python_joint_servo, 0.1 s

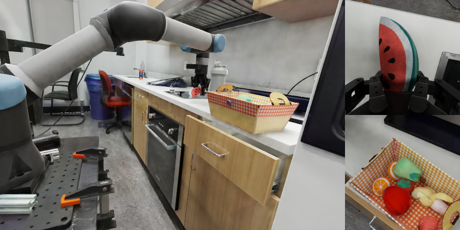R joints -161 -36 37 -92 -90 184, 748 399 56, 0 0 -100, -25 97 0, 45. Camera 217 -464 175, 38 89 -26, 92 -38 7
arm.servo_j([-2.810, -0.625, 0.652, -1.599, -1.573, 3.219])
arm.gripper.move(0.045)

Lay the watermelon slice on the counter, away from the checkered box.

arm.servo_j([-2.805, -0.618, 0.650, -1.606, -1.572, 3.225])
arm.gripper.move(0.005)
